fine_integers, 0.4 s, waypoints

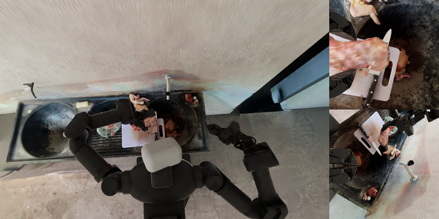R 269 -295 303, 56 54 -62, 65 -76 -7, 0. L 367 111 97, 7 -20 -98, -97 -26 -1, 67. Camera 59 -20 1285, 33 -2 -95, -7 -100 -1
26872,-29499,30303,-24006,-8433,-11142,0,36668,11055,9717,23875,-18283,2683,6688

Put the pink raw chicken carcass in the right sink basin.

26882,-29483,30274,-24014,-8415,-11122,0,37857,-5424,8455,22199,-19135,3950,2604
